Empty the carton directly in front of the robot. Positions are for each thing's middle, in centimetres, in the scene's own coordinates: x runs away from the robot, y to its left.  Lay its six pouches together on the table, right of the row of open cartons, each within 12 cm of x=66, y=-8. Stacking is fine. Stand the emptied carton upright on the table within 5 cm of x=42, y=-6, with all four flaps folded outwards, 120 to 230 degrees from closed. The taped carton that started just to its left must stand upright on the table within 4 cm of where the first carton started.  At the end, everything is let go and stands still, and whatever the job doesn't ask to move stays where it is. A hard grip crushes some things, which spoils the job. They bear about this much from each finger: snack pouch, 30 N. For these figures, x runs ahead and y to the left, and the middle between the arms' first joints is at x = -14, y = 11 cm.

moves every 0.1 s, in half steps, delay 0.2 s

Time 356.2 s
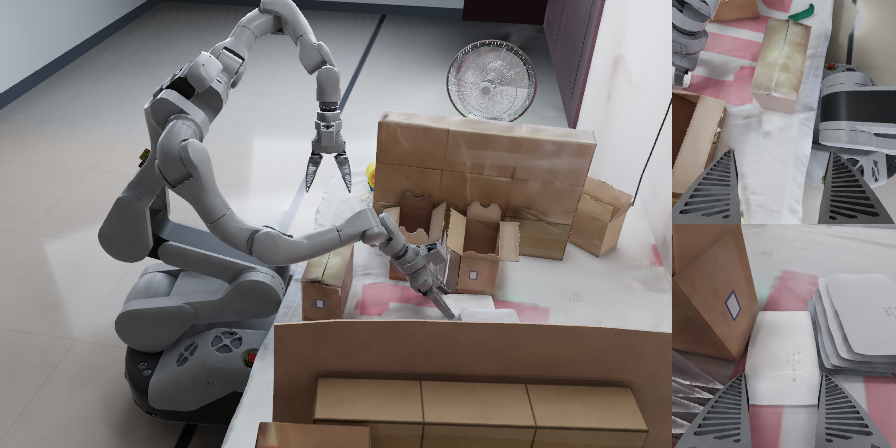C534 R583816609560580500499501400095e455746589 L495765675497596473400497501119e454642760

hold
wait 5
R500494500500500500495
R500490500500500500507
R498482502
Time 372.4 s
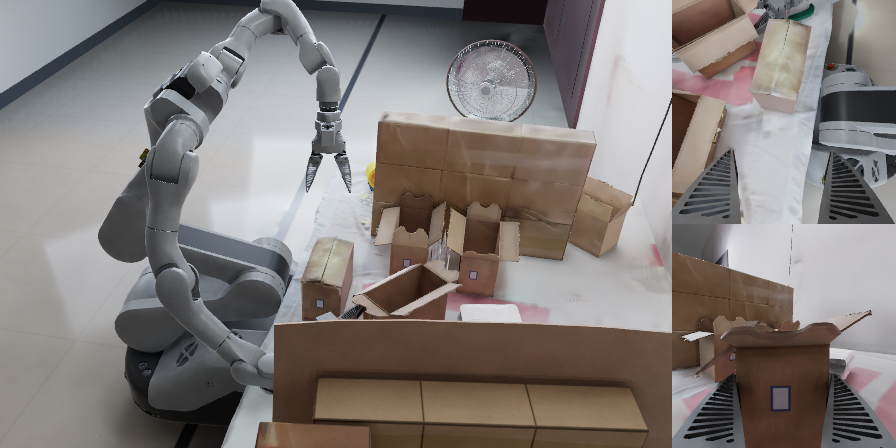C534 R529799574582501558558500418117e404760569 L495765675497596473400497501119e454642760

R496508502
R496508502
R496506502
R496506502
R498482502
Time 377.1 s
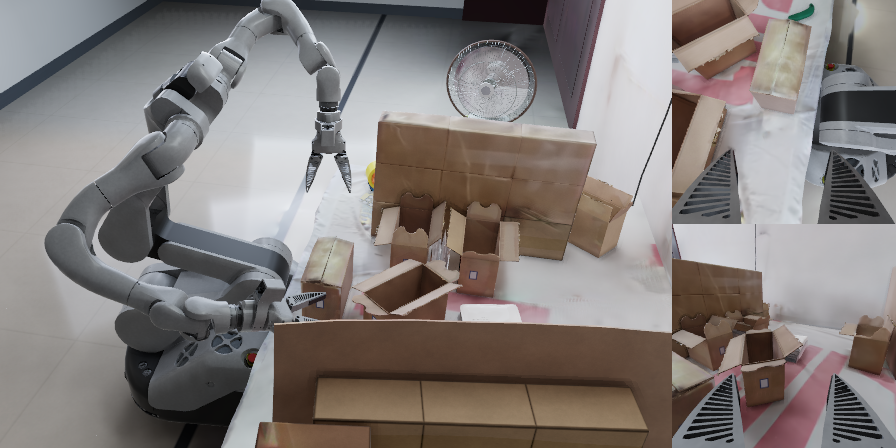C534 R497770550589529535537500407119e348727554 L495765675497596473400497501119e454642760

hold
hold
hold
hold
hold
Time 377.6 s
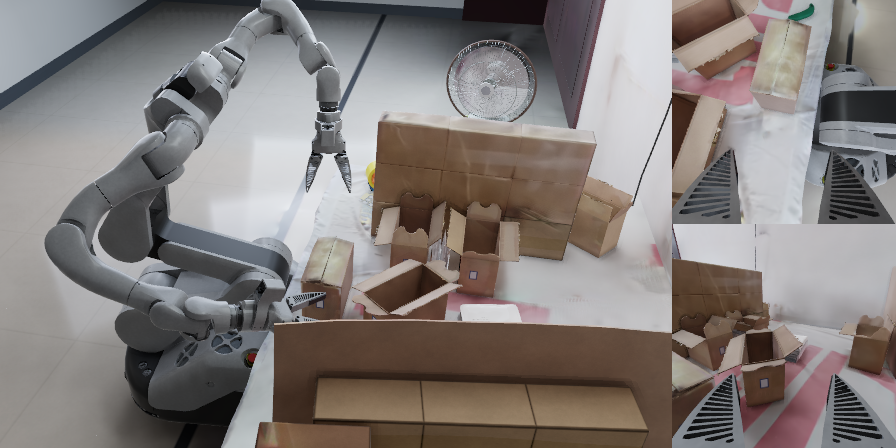C534 R497770550589529535537501407119e348727554 L495765675497596473400497501119e454642760

done
